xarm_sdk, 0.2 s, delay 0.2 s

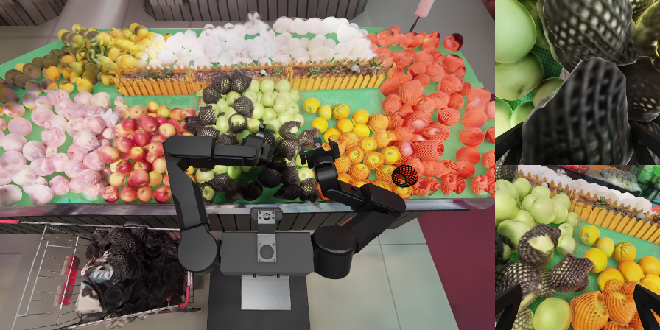R 423 -214 206, 94 3 -33, 13 -95 27, 99. L 435 16 113, 29 -7 -96, -29 -96 -1, 91. Camera -136 45 1121, 46 1 -89, 0 -100 -1
right.set_servo_cartesian([422.5, -214.2, 206.3, 140.3, -64.9, 44.5])
right.set_gripper_position(843)
left.set_servo_cartesian([435.4, 16.3, 112.8, -179.2, -17.1, -17.0])
left.set_gripper_position(770)

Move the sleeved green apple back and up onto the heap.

right.set_gripper_position(842)
left.set_servo_cartesian([457.5, 15.2, 192.2, -179.7, -19.7, -17.0])
left.set_gripper_position(709)
